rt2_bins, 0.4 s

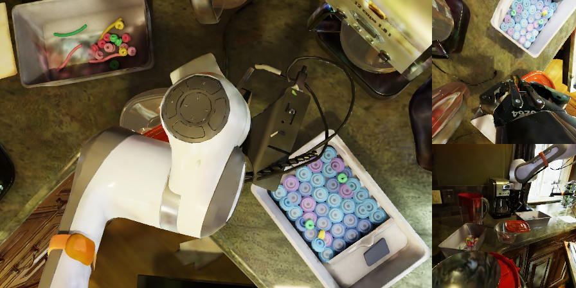R 527 -106 144, 0 0 -100, -96 30 0, 13. Camera 468 -213 999, 5 16 -99, 6 -99 -16

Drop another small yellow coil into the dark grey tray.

0 152 169 128 128 128 128 255
